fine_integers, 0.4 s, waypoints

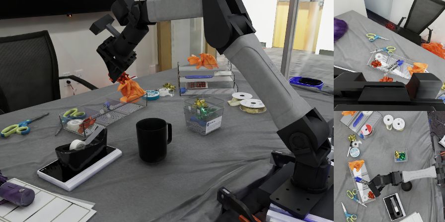R 601 44 182, 68 21 -70, 47 -86 19, 42. Camera -168 542 440, 68 -62 -39, -68 -73 -2
60138,4388,18221,-27664,-8136,-12116,4206

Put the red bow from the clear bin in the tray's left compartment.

68901,12373,10881,-25325,-6026,-15666,4210
